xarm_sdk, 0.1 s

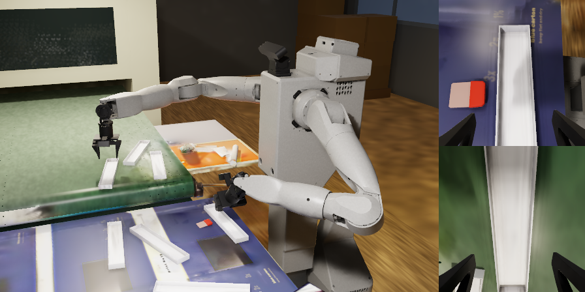R 760 -287 200, 1 0 -100, 98 -21 1, 72. L 355 107 85, 8 -67 -74, -99 -12 0, 72. Base. Camera 887 1660 936, -29 -89 -34, -95 31 0
right.set_servo_cartesian([760.5, -287.5, 200.1, 179.6, 0.0, 77.6])
right.set_gripper_position(677)
left.set_servo_cartesian([355.5, 107.0, 85.3, -179.9, -42.3, -83.3])
left.set_gripper_position(680)
base.move(0.0, 0.0, 0.0)

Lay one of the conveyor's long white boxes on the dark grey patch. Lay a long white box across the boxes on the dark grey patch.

right.set_servo_cartesian([759.2, -279.0, 175.5, 179.7, 0.1, 77.9])
right.set_gripper_position(684)
left.set_servo_cartesian([357.1, 113.6, 61.6, -179.2, -41.9, -83.4])
left.set_gripper_position(687)
